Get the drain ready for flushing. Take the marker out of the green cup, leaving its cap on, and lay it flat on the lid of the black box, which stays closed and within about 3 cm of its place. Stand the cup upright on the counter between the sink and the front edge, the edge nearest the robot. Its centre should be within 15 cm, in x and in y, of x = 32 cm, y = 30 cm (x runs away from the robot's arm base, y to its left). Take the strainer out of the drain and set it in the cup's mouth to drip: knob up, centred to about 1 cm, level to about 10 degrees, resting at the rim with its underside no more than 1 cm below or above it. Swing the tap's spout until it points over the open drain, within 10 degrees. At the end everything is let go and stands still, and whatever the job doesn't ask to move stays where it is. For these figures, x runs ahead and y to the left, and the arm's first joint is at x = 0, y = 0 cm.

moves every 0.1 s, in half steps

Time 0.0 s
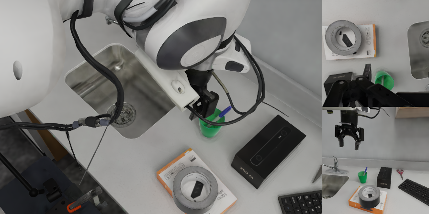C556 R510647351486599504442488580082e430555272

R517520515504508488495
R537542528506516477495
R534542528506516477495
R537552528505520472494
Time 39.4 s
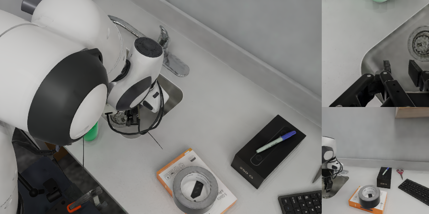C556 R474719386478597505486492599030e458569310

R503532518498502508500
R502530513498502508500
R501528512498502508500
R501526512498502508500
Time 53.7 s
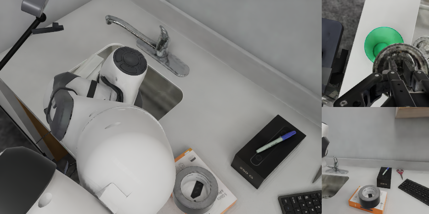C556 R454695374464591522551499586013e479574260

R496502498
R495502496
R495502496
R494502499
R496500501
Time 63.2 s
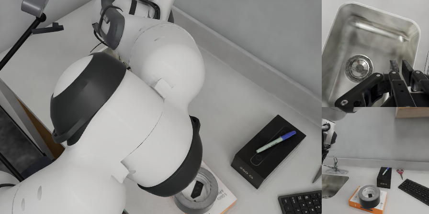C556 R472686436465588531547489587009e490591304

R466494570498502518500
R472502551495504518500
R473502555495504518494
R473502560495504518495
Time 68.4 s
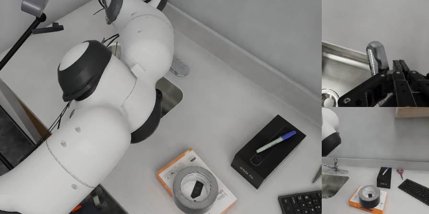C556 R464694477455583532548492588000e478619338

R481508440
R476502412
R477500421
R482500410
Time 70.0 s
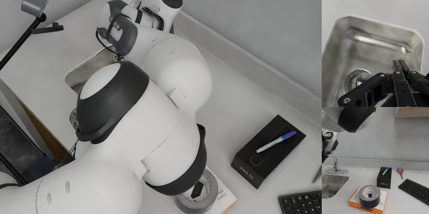C556 R467694441455583533551493586000e494600307

R501502480504494495500
R496504491504494495500
R495504496504494495500
R498486497503494493500
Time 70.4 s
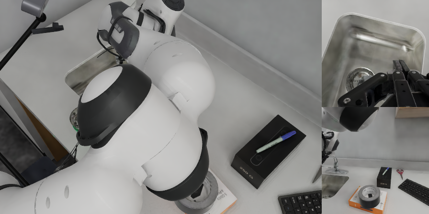C556 R468694438455583533551493586000e495599305

R501468497503494493500
R517438486504496495522
R537408477504496495522
R553386468504498495540
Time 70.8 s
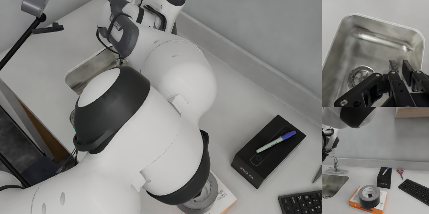C556 R470688436455583532549493587016e495597302

R562378462502498496540
R542408473503498498540
R521442488503498498540
R504468502504498499538
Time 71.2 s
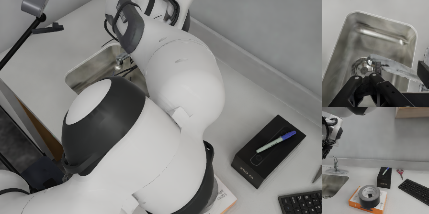C556 R477677430457584532549492587060e494591294

R495480511504498502527
R496480515504500502516
R501476516506500501505
R504478517
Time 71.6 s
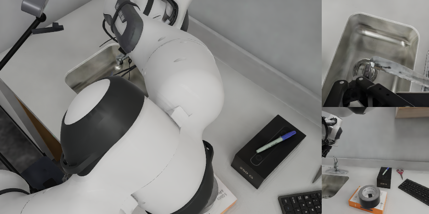C556 R475677430456584532548493587081e494591294

R506480515
R508486512
R508492509
R505498507
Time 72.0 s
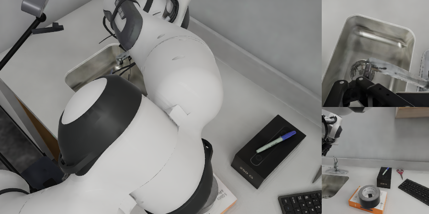C556 R476674432456584533548491587081e493591294

hold
hold
R498504501
R498504501
R498504501
R498504501
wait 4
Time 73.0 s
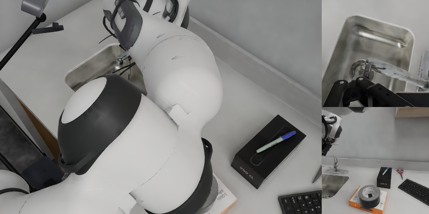C556 R476674432456584533548491587081e493591294

hold
hold
hold
hold
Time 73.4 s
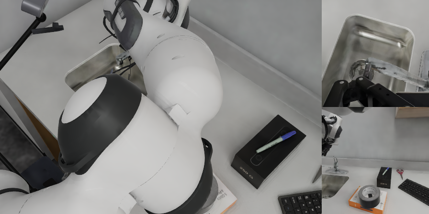C556 R476675432456584533549491587081e493591294

hold
hold
hold
hold
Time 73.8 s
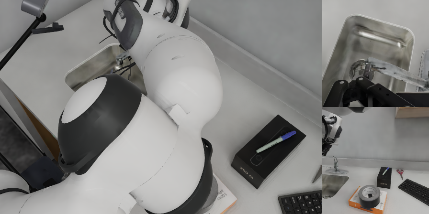C556 R476675432456584533549491587081e493591294

hold
hold
hold
hold
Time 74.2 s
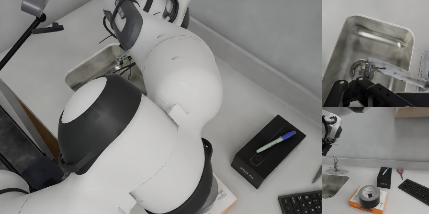C556 R476675432456584533549491587081e493591294

done
